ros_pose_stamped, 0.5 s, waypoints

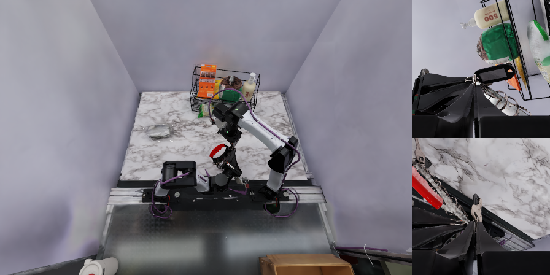R 215 -87 203, 2 1 -100, 70 -72 0, 3. L 177 -93 177, 81 -59 5, 26 29 -92, 1. Camera -162 59 956, 49 -1 -87, -1 -100 1
right_pose: {position: {x: 0.2154, y: -0.0873, z: 0.2031}, orientation: {x: -0.927, y: -0.375, z: -0.011, w: 0.004}}
right_gripper: {position: 0.0032}
left_pose: {position: {x: 0.1769, y: -0.0927, z: 0.1768}, orientation: {x: -0.185, y: 0.665, z: -0.566, w: 0.451}}
left_gripper: {position: 0.0014}

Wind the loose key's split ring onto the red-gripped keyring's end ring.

right_pose: {position: {x: 0.2122, y: -0.0885, z: 0.2033}, orientation: {x: -0.927, y: -0.376, z: 0.003, w: 0.004}}
right_gripper: {position: 0.0000}
left_pose: {position: {x: 0.1771, y: -0.0911, z: 0.1790}, orientation: {x: -0.192, y: 0.661, z: -0.567, w: 0.452}}
left_gripper: {position: 0.0000}
